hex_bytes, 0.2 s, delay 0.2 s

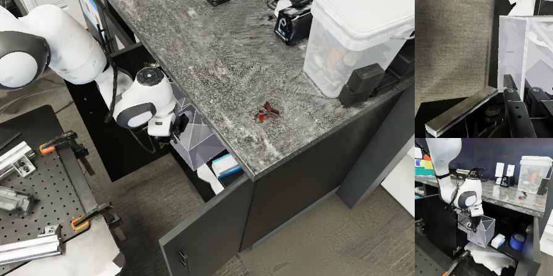R -107 1047 691, 11 99 8, 79 -14 59, 4. Camera 808, 0 83 55, 100 0 0

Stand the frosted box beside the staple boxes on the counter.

83D60F6E384B7F9801FFF
